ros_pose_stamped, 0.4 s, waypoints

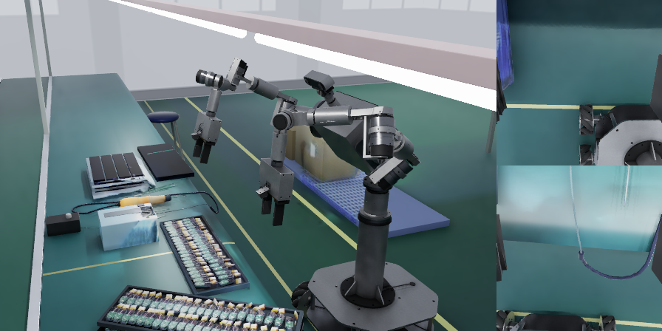R 770 -128 200, 28 2 -96, 4 -100 -1, 72. L 694 367 158, 8 -1 -100, 0 -100 1, 72. Base. Camera 1276 1606 820, -35 -87 -34, -93 38 0
right_pose: {position: {x: 0.7698, y: -0.1283, z: 0.2001}, orientation: {x: -0.990, y: -0.019, z: -0.141, w: 0.010}}
right_gripper: {position: 0.0718}
left_pose: {position: {x: 0.6945, y: 0.3669, z: 0.1583}, orientation: {x: 0.999, y: 0.002, z: 0.041, w: 0.003}}
left_gripper: {position: 0.0716}
base: {forward: 0.0000, left: 0.0000, turn_left: 0.000}

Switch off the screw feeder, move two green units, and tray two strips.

right_pose: {position: {x: 0.7697, y: -0.1282, z: 0.2001}, orientation: {x: -0.990, y: -0.019, z: -0.141, w: 0.010}}
right_gripper: {position: 0.0717}
left_pose: {position: {x: 0.6945, y: 0.3670, z: 0.1583}, orientation: {x: 0.999, y: 0.002, z: 0.041, w: 0.003}}
left_gripper: {position: 0.0717}
base: {forward: 0.0188, left: 0.0056, turn_left: 0.000}
